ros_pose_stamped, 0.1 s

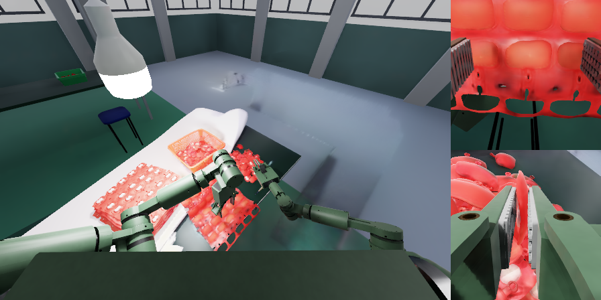R 727 -200 65, 93 17 -32, 26 -92 28, 8. L 419 -13 77, -6 -6 -100, 72 -69 0, 75. Base. Camera 108 0 781, 71 -1 -70, -1 -100 1
right_pose: {position: {x: 0.7267, y: -0.2004, z: 0.0649}, orientation: {x: 0.789, y: 0.193, z: 0.581, w: 0.035}}
right_gripper: {position: 0.0083}
left_pose: {position: {x: 0.4188, y: -0.0129, z: 0.0770}, orientation: {x: 0.920, y: 0.390, z: -0.039, w: 0.016}}
left_gripper: {position: 0.0747}
base: {forward: 0.0000, left: 0.0000, turn_left: 0.000}

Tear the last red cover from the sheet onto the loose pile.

right_pose: {position: {x: 0.7326, y: -0.1996, z: 0.0634}, orientation: {x: 0.794, y: 0.183, z: 0.580, w: 0.033}}
right_gripper: {position: 0.0425}
left_pose: {position: {x: 0.4205, y: -0.0121, z: 0.0838}, orientation: {x: 0.920, y: 0.390, z: -0.038, w: 0.016}}
left_gripper: {position: 0.0763}
